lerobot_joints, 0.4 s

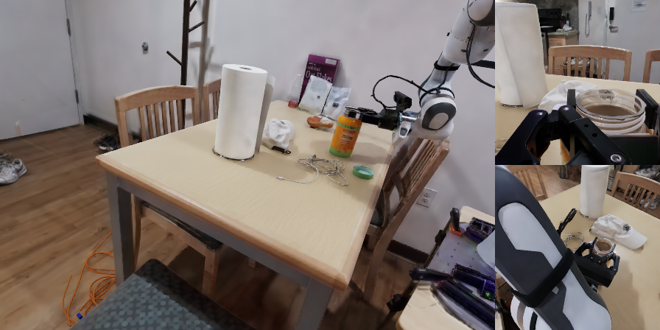R joints -16 35 -31 -125 112 81 29, 575 -223 173, 85 53 0, 53 -85 -1, 63. Camera 137 826 408, 58 -69 -43, -71 -69 14
{"j1.pos": -15.8, "j2.pos": 35.3, "j3.pos": -31.2, "j4.pos": -125.3, "j5.pos": 111.6, "j6.pos": 80.8, "j7.pos": 29.1, "grip.pos": 71}

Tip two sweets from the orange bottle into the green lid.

{"j1.pos": -11.8, "j2.pos": 21.2, "j3.pos": -34.7, "j4.pos": -134.7, "j5.pos": 105.5, "j6.pos": 88.5, "j7.pos": 41.8, "grip.pos": 25}
